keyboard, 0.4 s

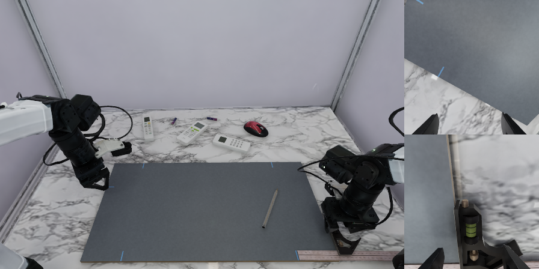R 344 617 343, 0 100 -1, 100 0 -2, 58. L -281 535 447, 14 99 9, 54 0 -84, 61. Camera 656, -1 65 76, 100 1 0

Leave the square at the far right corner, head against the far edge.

R> f9
